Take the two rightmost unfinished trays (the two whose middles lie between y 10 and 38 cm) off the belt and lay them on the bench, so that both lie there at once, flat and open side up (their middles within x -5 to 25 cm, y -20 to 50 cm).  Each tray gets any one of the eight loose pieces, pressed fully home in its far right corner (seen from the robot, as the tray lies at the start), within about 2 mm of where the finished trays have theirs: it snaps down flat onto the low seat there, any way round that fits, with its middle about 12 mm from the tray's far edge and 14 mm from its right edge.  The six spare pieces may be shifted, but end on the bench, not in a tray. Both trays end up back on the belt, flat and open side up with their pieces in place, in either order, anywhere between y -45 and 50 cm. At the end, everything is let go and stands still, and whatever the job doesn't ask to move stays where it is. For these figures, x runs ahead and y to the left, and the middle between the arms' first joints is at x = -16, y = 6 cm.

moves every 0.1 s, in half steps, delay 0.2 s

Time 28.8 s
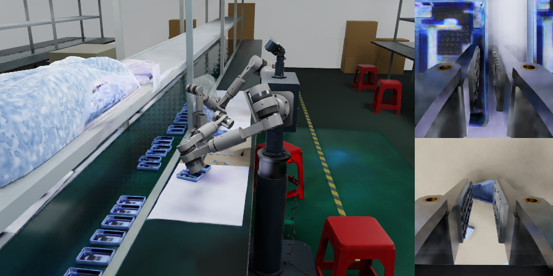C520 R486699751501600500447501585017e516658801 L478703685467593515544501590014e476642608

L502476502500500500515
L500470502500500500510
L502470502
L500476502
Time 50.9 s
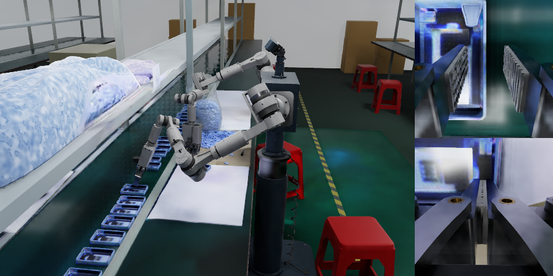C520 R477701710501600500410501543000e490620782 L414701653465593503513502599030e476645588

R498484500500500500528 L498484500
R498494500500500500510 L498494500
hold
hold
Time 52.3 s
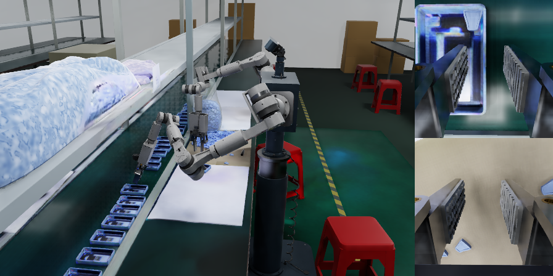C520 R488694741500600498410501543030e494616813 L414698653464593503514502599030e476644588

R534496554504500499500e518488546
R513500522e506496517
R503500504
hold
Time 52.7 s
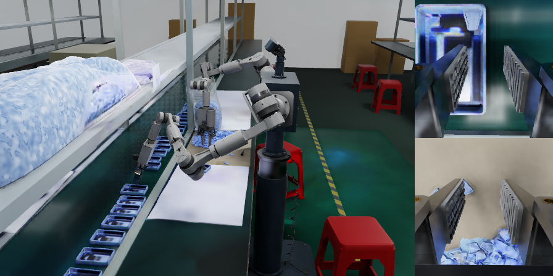C520 R495693754501600501410501543030e498613826 L414698653464593503514502599030e476644588

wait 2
L517502524502502500500e500500512
L565502588502508498500e501500548
L629502660503518495500e503498596
L686496704504526497500e512494630
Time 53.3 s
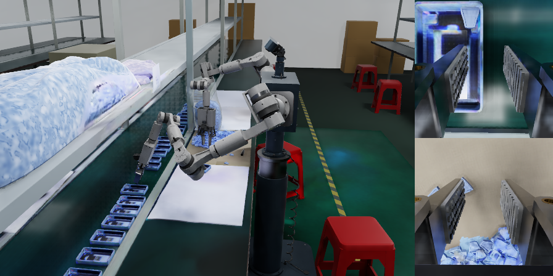C520 R495693754501600501410501543030e498613826 L420699659465594504514502599030e476644594

L726494701502530500500e524488646
L739492669498532502500e534482647
L725494624496530503500e542480631
L679494582499524504500e540482601
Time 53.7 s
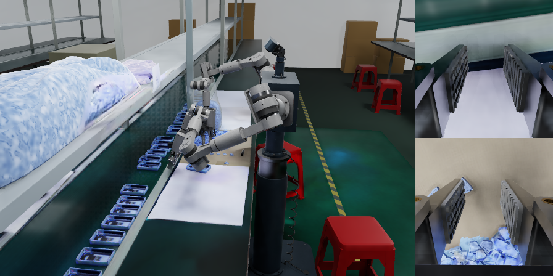C520 R495693754501600501410501543030e498613826 L463698699468594512533499594030e480642618

L611498543499514504500e529488561
L542498514498506502500e511494525
L506498503
hold
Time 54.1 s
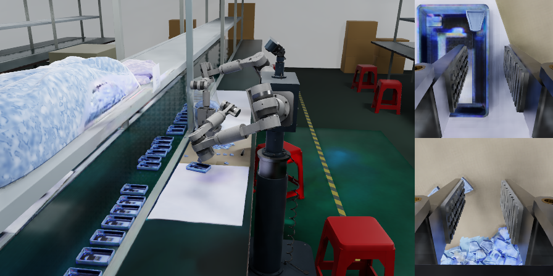C520 R495693754501600501410501543030e498613826 L489697710468594515544501590030e486640634

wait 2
L500510498502500502494
L500520498502500502494
L499520496500500500495e485486494
L499518496500500500496e479476497
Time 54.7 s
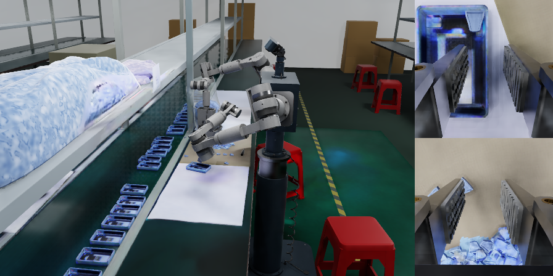C520 R495693754501600501410501543030e498613826 L489698710467593515544501590024e486639634

L494514497
L496514499
L498512500500500500489
L500510500500500500489e486478502
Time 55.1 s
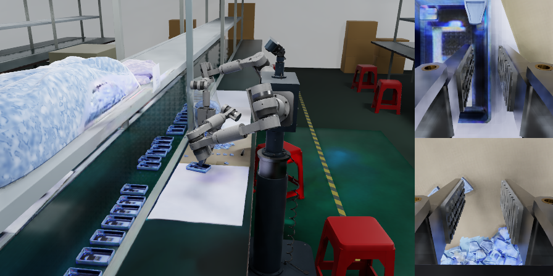C520 R495693754501600501410501543030e498613826 L489702709467593515544501590020e483637633

L500506500500500500484e482470504
L494498499498500502495
hold
hold
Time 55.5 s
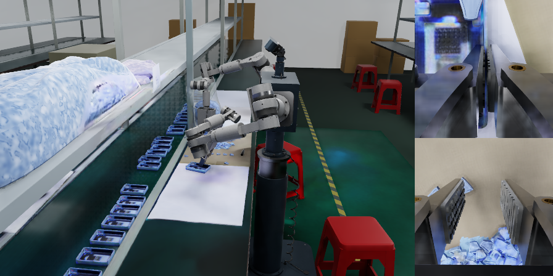C520 R495693754501600501410501543030e498613826 L488703709467593515544501590002e482635633

L502488502
L502478502
L502472502e483462510
L502472502e481456511
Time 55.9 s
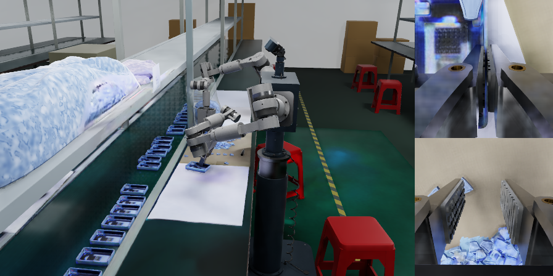C520 R495693754501600501410501543030e498613826 L488701709467593515543501590002e481633634

L496482503
L500494502
hold
hold
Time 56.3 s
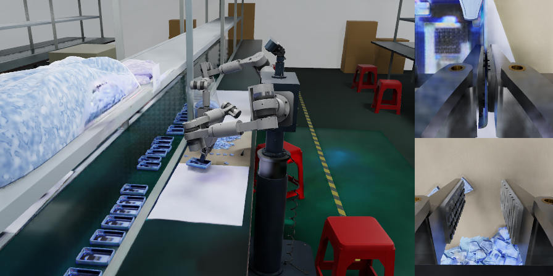C520 R495693754501600501410501543030e498613826 L489698710467593515544501590002e479628634

hold
L469502494500496498499e490500483
L390504477500486498499e471502448
L296508441500472498499e455504405
L237510395500464498499e448502374
L227508352500462500499e455500365
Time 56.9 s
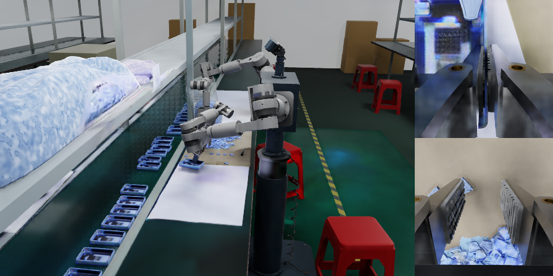C520 R495693754501600501410501543030e498613826 L468698705467594512536500593002e474628624

L268504340500468502499e469498379
L354504379498478502499e485498419
L444502447500490500499e496498468
L491500491
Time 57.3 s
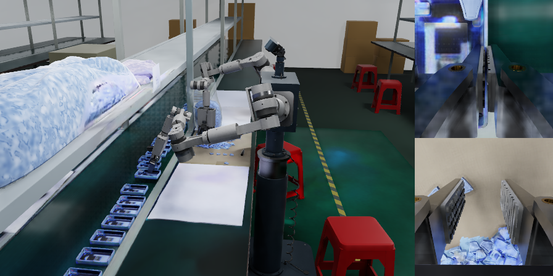C520 R495693754501600501410501543030e498613826 L420699676464593503513502599002e467628604

hold
hold
hold
L500512500
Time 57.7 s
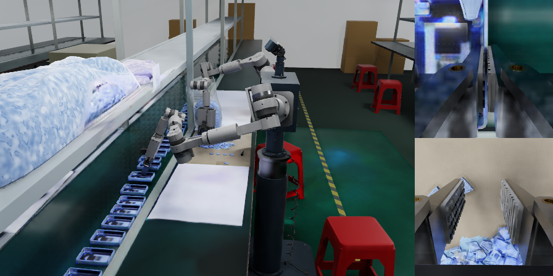C520 R495693754501600501410501543030e498613826 L419700675464593503513501599002e467628601

L500524500
L502530500
L502518500
L502510498
L500508500
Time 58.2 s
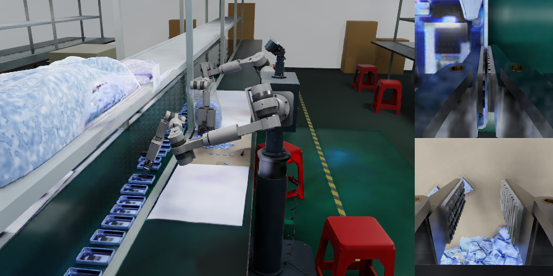C520 R495693754501600501410501543030e498613826 L420704675465593504513501599002e468630601

L500504500498500500514
L500500500498500500512
L500500502500500500518
L500500502500500500511
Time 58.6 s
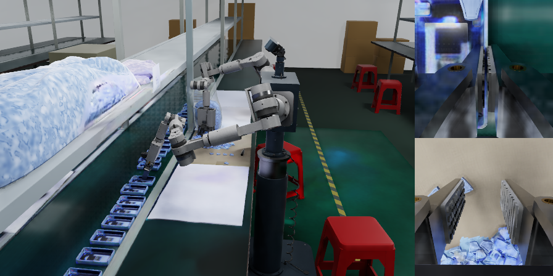C520 R495693754501600501410501543030e498613826 L420705675465593503513501599010e468630601

L500488500500500500510
L500476500500500500506
L498474502
L502474500500500500534
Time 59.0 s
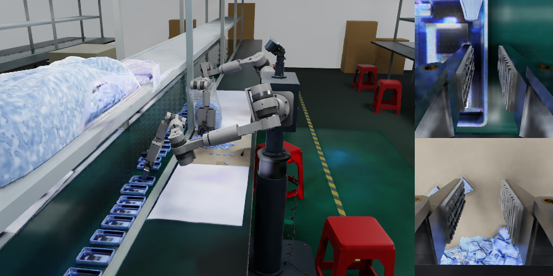C520 R495693754501600501410501543030e498613826 L420703675464593503513502599022e468630602

L506474499500500500534
L508472501500500500525
L508472501500500500506
L508472499
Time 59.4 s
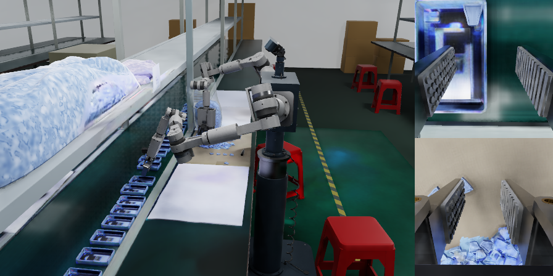C520 R495693754501600501410501543030e498613826 L421698675465593503514502599056e467627601

L508472499
L504484499
L502494502
hold
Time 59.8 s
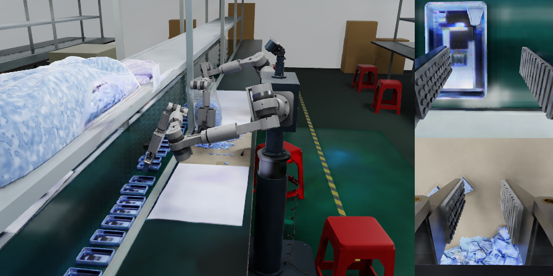C520 R495693754501600501410501543030e498613826 L423693675465593503514502599056e466625601

hold
hold
hold
hold
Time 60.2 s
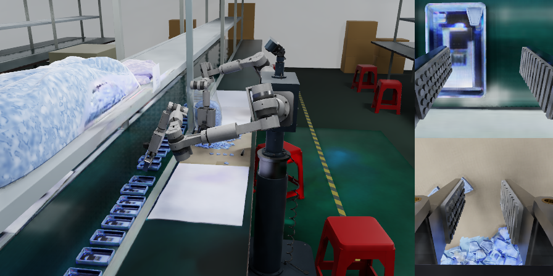C520 R495693754501600501410501543030e498613826 L423693675465593503514502599056e466625601

hold
hold
hold
hold
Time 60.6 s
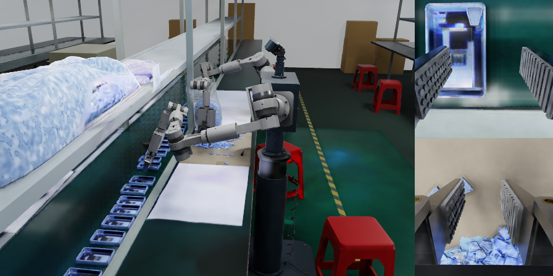C520 R495693754501600501410501543030e498613826 L423693675465593503514502599056e466625601

hold
hold
hold
hold
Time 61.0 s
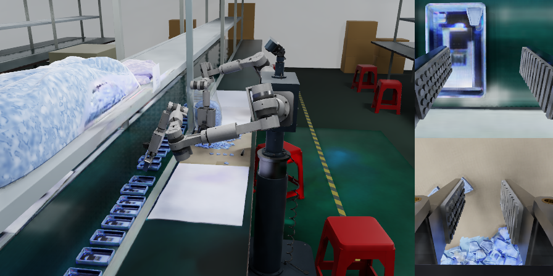C520 R495693754501600501410501543030e498613826 L423693675465593503514502599056e466625601

done
